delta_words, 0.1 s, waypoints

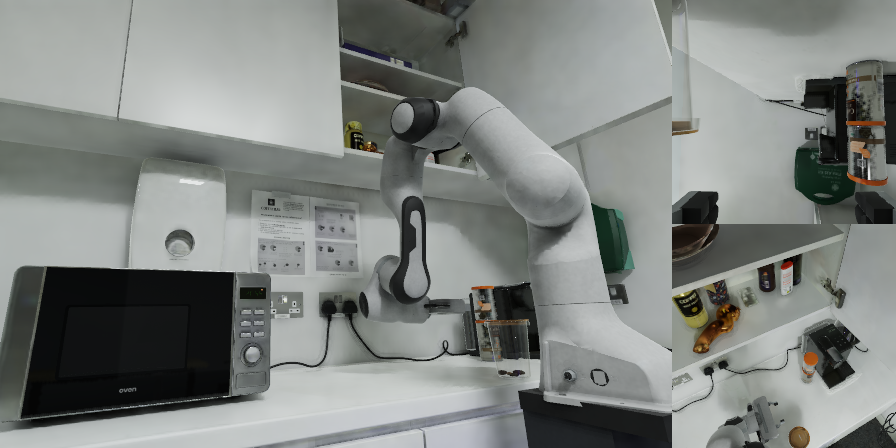R 342 -25 1084, 95 6 31, -31 0 95, 77. Camera 145, 1 -26 97, 100 4 0

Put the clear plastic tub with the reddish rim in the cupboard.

R left 16 down 18 near 45 ccw 1 open 1
